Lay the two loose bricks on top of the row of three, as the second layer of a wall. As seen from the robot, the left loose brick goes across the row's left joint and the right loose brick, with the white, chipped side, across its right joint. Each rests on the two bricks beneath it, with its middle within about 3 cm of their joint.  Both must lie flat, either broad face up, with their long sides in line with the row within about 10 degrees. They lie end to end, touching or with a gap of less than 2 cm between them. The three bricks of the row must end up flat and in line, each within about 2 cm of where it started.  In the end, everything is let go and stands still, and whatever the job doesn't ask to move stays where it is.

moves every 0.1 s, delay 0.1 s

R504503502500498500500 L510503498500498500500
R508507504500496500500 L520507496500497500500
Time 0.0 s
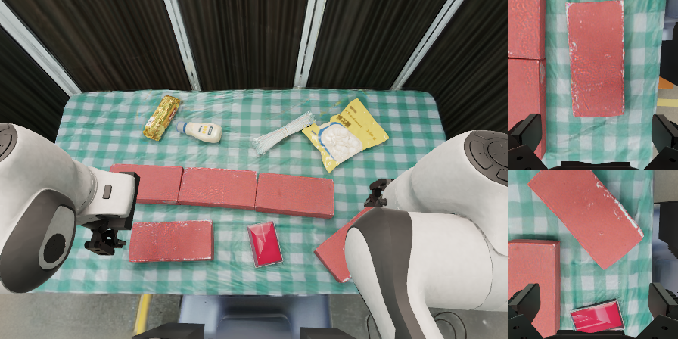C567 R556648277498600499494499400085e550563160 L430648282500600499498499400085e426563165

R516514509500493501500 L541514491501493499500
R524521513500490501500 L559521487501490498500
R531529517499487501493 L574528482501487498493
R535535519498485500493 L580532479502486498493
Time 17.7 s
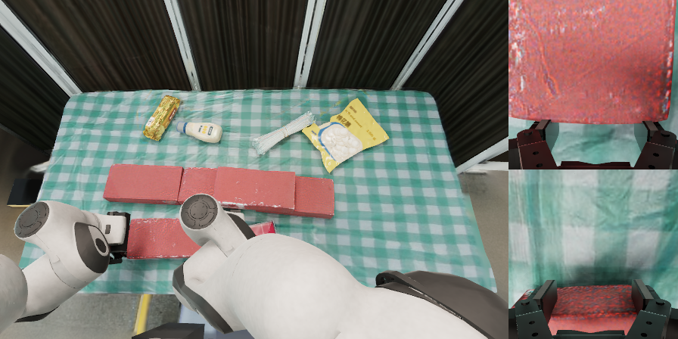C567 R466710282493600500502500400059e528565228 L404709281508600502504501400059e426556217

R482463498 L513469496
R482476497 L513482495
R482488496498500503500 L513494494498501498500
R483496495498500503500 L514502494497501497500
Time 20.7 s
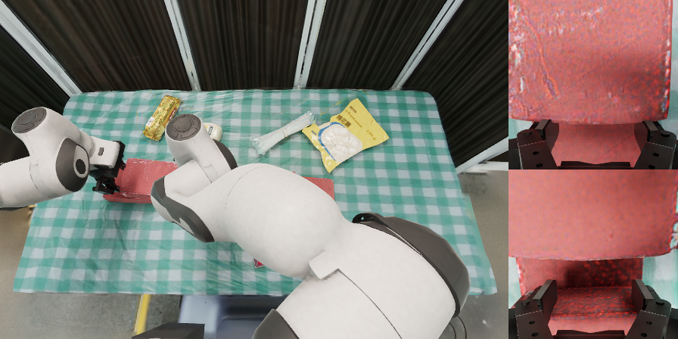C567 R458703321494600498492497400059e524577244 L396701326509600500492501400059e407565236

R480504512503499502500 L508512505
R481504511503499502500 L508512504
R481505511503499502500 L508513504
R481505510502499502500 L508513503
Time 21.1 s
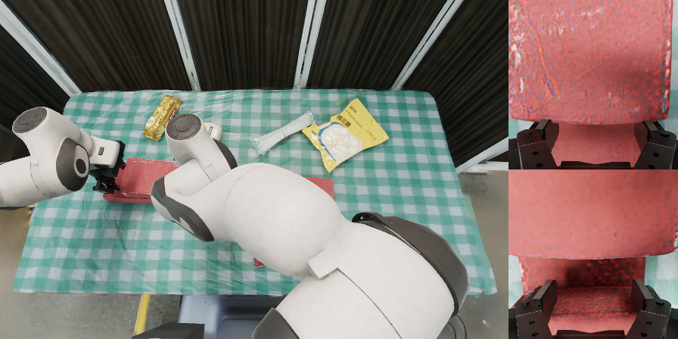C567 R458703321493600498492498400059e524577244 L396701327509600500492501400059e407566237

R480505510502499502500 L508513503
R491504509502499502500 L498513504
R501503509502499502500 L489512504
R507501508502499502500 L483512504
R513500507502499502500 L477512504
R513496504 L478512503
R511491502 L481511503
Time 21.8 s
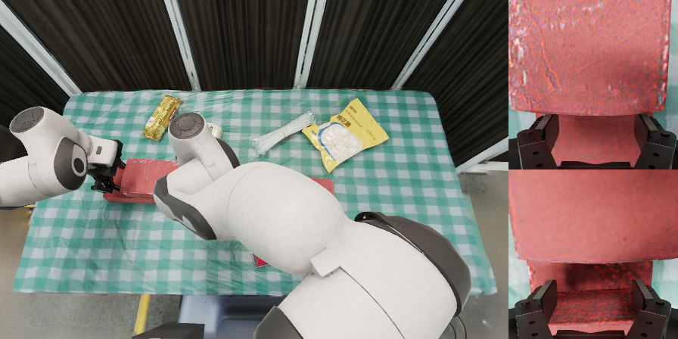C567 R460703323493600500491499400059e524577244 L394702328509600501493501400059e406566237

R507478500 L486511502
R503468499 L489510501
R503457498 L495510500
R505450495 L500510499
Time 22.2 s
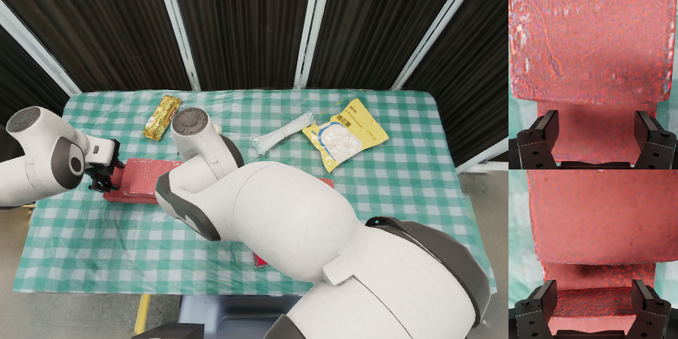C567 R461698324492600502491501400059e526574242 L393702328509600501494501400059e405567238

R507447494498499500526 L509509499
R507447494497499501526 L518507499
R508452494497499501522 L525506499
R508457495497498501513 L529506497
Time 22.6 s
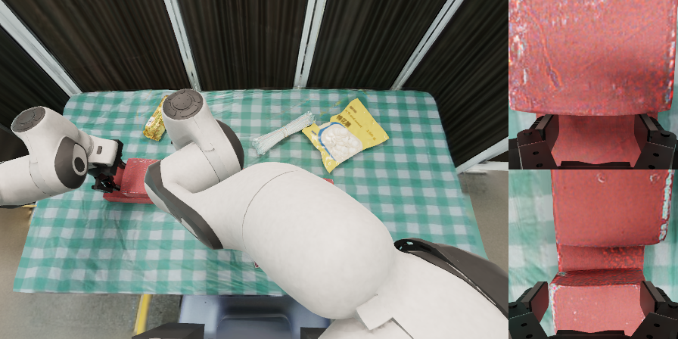C567 R462682324492600503491502400077e530568235 L395703329509600500492501400059e406567239

R507465496497498501500 L529506495
R505472496497498501500 L526505494
R503480497497498501500 L520503494
R502486497497498501500 L514502494501497502500
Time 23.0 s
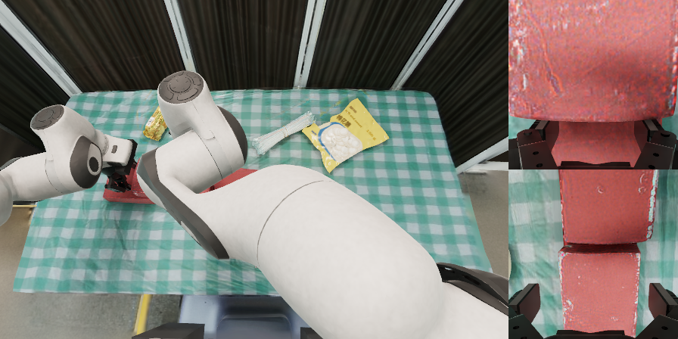C567 R465671324492600504491503400085e533565230 L404704328510599498490499400059e408567240

R500491498496498501500 L507501495501497502500
R500495498496499501500 L502501495501497502500
R499497499496499501500 L492499496501497502500
R498498499497499501500 L483497496501498502500
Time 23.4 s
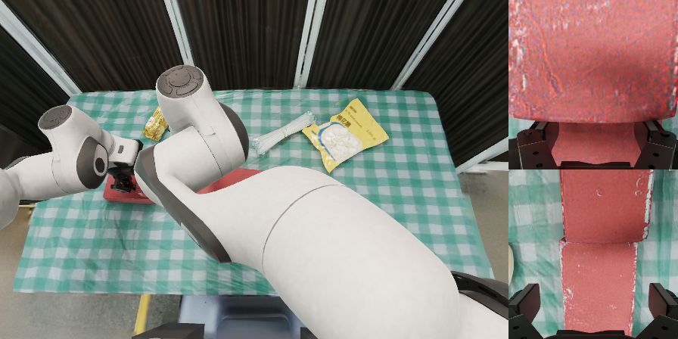C567 R465668323492600503491503400085e534564229 L407704328510599498490499400059e409567240

R498499499497498501500 L474485497501498502526
R498499499497498501500 L467473497501498502526
R498499499497498501500 L467454498501499501522
L471439498500499501513
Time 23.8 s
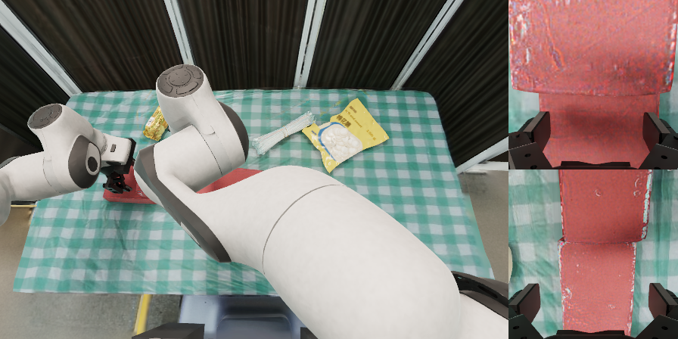C567 R465668323492600502492502400085e534564229 L402701329509600499492500400076e409566237

L478431497
R499501502 L485430497
R499502502 L491443495
R498503501 L494458495
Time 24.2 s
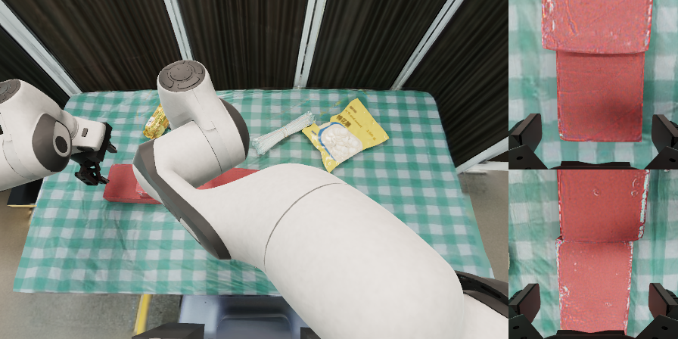C567 R465667323491600501493500400085e534564229 L395682329508600499493500400085e414561230

R498503501 L496478495
R498503501 L496492495
R499502501 L497500496
L497502496
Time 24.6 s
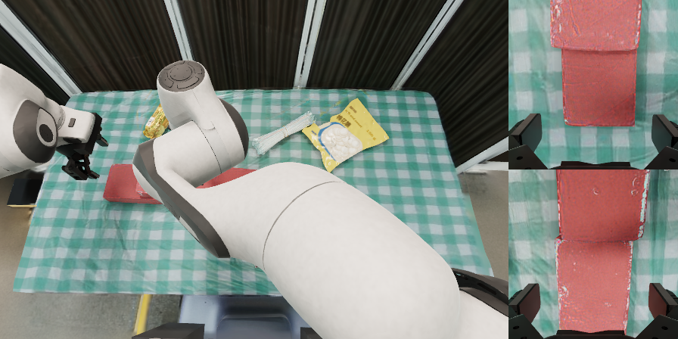C567 R465667323491600500493500400085e533564229 L394673329507600500493500400085e418559225

L497502497
L497502497
L497502498
L498502499
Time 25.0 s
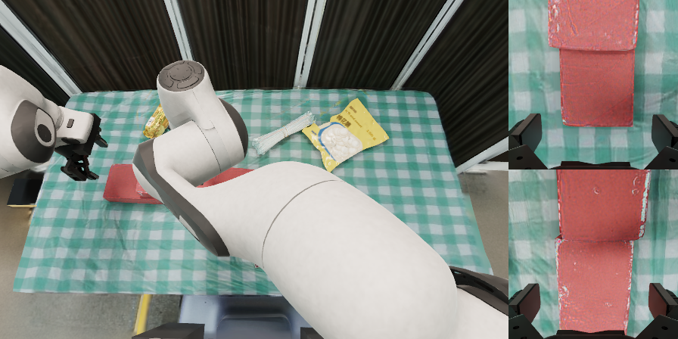C567 R465668323491600500493500400085e533564230 L394673328508600499493500400085e417559225

hold
hold
L501502501
L501501501
hold
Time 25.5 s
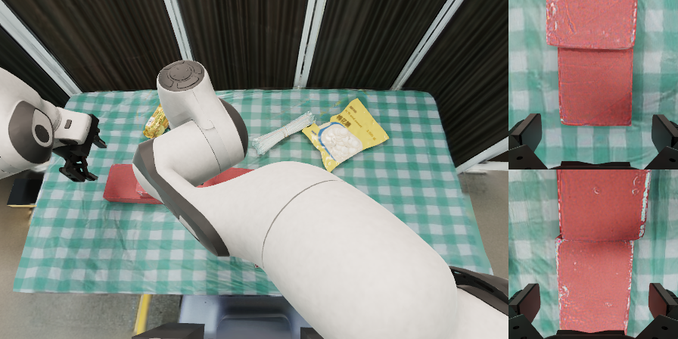C567 R465668323491600500493500400085e533564230 L393674328508600499493499400085e417559225

hold
hold
hold
hold
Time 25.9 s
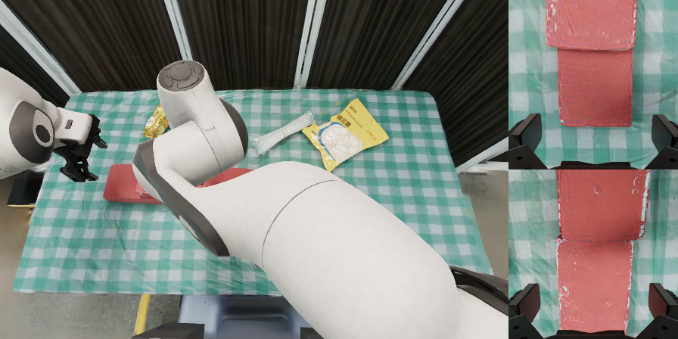C567 R465668323491600500493500400085e533564230 L394674328509600499493499400085e417559225

hold
hold
hold
hold
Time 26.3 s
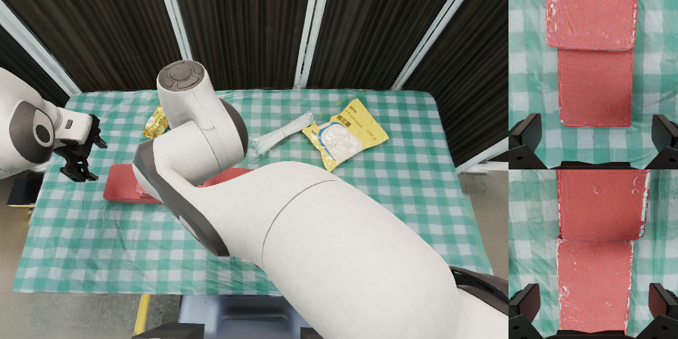C567 R465668323491600500493500400085e533564230 L394674328509600499493499400085e417559225

hold
hold
hold
hold
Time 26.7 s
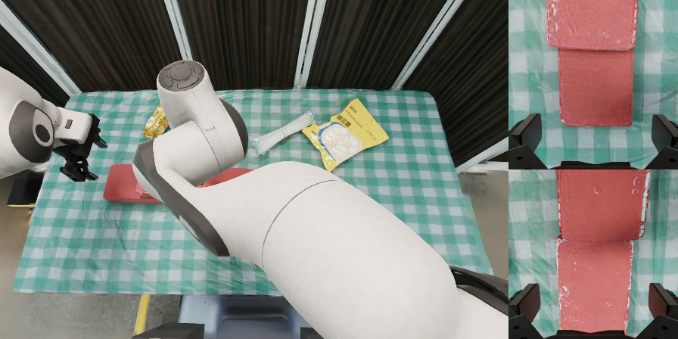C567 R465668323491600500493500400085e533564230 L393674328508600499493500400085e417559225

done
